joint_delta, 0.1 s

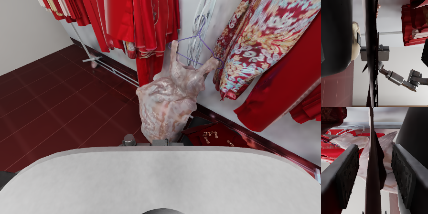R joints 52 -48 -98 -64 14 -68 111, 154 -540 104, 94 34 -2, -1 -1 -100, 30. L joints -85 -90 143 -81 -102 38 20, 242 -123 102, -1 -100 0, -1 0 100, 93. Torso joints 16. Base. Camera 65 2 826, 56 0 -83, 0 -100 0

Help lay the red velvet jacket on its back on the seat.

R500500500500500500500487 L501506502494497500499501 B500500500
